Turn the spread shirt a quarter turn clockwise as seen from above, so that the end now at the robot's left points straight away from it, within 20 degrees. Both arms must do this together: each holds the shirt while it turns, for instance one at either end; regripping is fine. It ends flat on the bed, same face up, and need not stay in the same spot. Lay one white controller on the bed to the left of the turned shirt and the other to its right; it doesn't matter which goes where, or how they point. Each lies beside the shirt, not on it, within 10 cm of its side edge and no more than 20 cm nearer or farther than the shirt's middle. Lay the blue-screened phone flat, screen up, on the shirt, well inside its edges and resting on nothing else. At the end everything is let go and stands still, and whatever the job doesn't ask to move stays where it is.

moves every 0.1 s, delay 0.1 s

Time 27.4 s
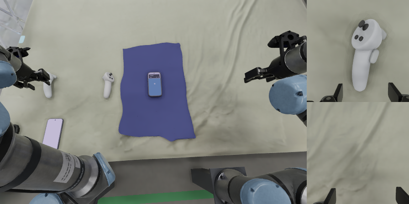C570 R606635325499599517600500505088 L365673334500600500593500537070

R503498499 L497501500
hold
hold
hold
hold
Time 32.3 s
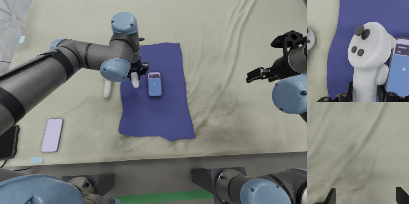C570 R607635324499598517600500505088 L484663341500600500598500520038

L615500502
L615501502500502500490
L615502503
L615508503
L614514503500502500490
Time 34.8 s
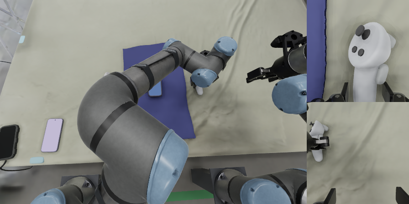C570 R607635324499598517600500505088 L566687344500600500599500515061

L495431495
L490412491
L484409485
L479412481
L479429482
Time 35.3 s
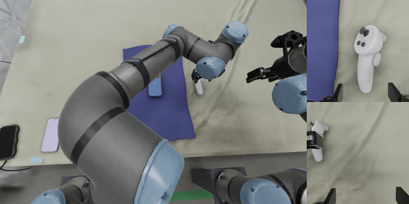C570 R607635324499598517600500505088 L564665341499600500599501515070

L481445484
L486465488
L491478493
L494488496
L496493498
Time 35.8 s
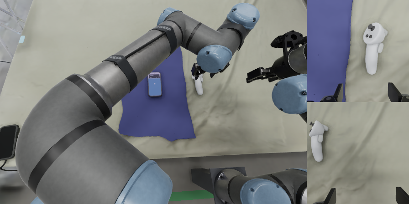C570 R607635324499598517600500505088 L560652337500600500599500515070

L497496499
L498498500
L499498500
hold
hold
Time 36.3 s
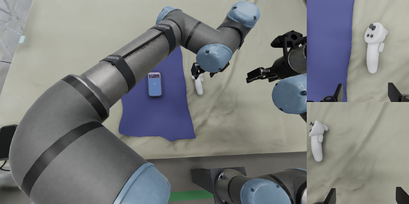C570 R607635324499598517600500505088 L559651337500600500599500515070

hold
hold
hold
hold
hold
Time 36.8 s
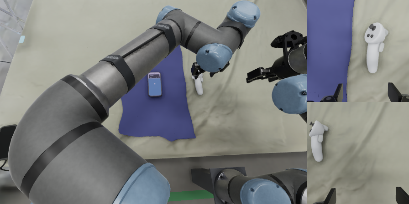C570 R607635324499598517600500505088 L559651337500600500599500515070

hold
hold
hold
hold
hold
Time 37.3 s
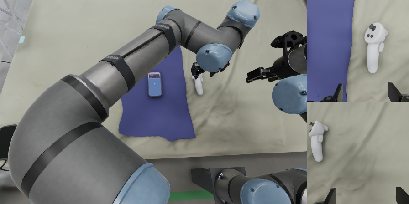C570 R607635324499598517600500505088 L559651337500600500599500515070

hold
hold
hold
hold
hold
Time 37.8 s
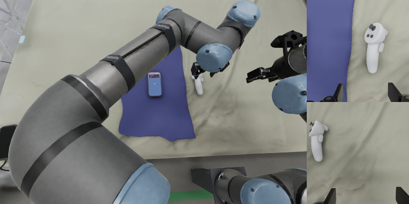C570 R607635324499598517600500505088 L559650337500600500599500515070

done
